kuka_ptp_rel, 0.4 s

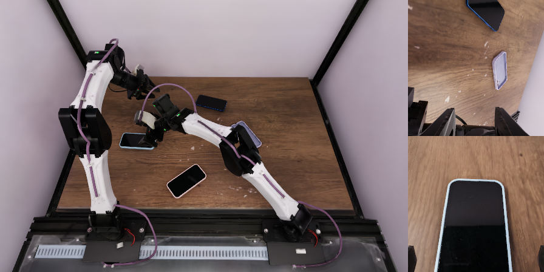R joints 50 152 132 -24 -31 -25, 367 253 64, 2 80 -60, 100 -4 -1, 87. L joints 1 127 126 -77 46 -21, 465 195 205, 17 -71 -68, 21 -65 73, 29. Camera -148 4 845, 54 0 -84, 1 -100 1

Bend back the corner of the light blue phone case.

R: PTP_REL {A1 0.49, A2 1.82, A3 -2.11, A4 4.56, A5 0.84, A6 1.03}
R: GRIP(88.2)
L: GRIP(28.2)
